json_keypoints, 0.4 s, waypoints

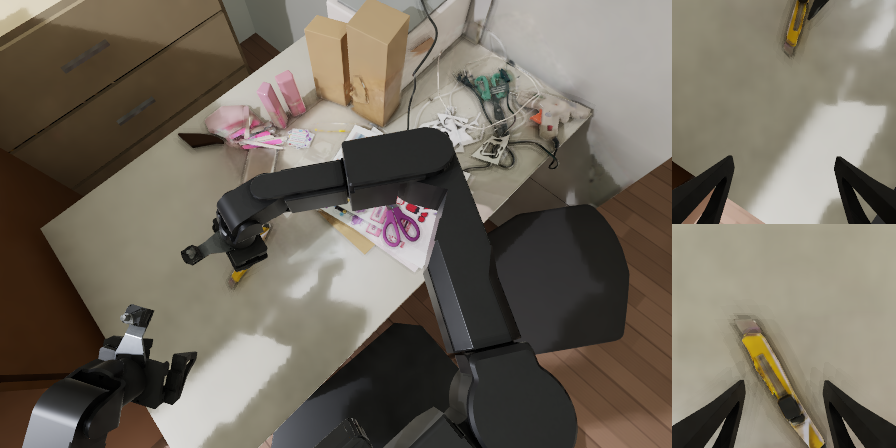R 590 -23 44, 11 33 -94, 99 -11 8, 61. L 478 150 136, 26 -32 -91, -80 -60 -1, 80. Base. Camera 260 -96 722, 34 -17 -92, -62 -78 -9
{"right": {"points": [576.7, -63.1, 156.9, 549.7, -19.1, 41.3, 629.7, -27.9, 47.4]}, "left": {"points": [446.3, 188.7, 245.1, 438.0, 119.6, 135.3, 517.6, 180.1, 136.8]}, "base": [0.0, 0.0, 0.000]}

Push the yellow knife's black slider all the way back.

{"right": {"points": [576.7, -79.2, 158.5, 544.7, -19.1, 44.7, 649.7, -59.8, 49.5]}, "left": {"points": [481.4, 155.2, 224.0, 482.0, 96.5, 115.2, 533.6, 126.9, 115.5]}, "base": [0.0, 0.0, 0.001]}
